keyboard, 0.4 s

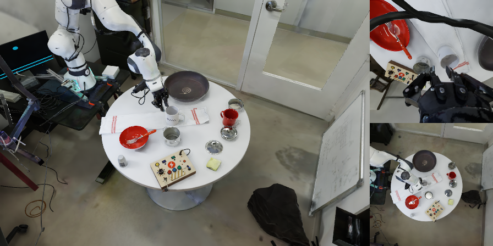R -110 899 890, 25 96 -11, 46 -2 89, 39. Camera 1061, 0 76 65, 100 0 0

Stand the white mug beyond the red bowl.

> d7 f3 w9
